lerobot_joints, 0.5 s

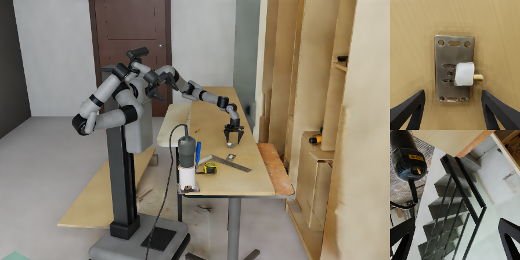R joints 42 77 126 -137 31 -37 -91, 283 -245 396, 77 4 -64, 29 87 40, 89. L joints -21 57 -25 -115 -22 27 -83, 458 236 18, -2 -18 -98, -100 3 1, 61. Camera 908 -1659 795, -32 88 -34, 94 34 0
{"right_j1.pos": 42.3, "right_j2.pos": 76.7, "right_j3.pos": 125.7, "right_j4.pos": -136.8, "right_j5.pos": 31.4, "right_j6.pos": -36.8, "right_j7.pos": -90.8, "right_grip.pos": 99, "left_j1.pos": -21.5, "left_j2.pos": 57.1, "left_j3.pos": -25.3, "left_j4.pos": -114.5, "left_j5.pos": -22.1, "left_j6.pos": 26.8, "left_j7.pos": -83.4, "left_grip.pos": 67}

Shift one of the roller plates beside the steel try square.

{"right_j1.pos": 42.3, "right_j2.pos": 76.7, "right_j3.pos": 125.7, "right_j4.pos": -136.8, "right_j5.pos": 31.4, "right_j6.pos": -36.8, "right_j7.pos": -90.8, "right_grip.pos": 99, "left_j1.pos": -22.6, "left_j2.pos": 57.1, "left_j3.pos": -27.2, "left_j4.pos": -112.8, "left_j5.pos": -21.3, "left_j6.pos": 26.0, "left_j7.pos": -81.6, "left_grip.pos": 68}
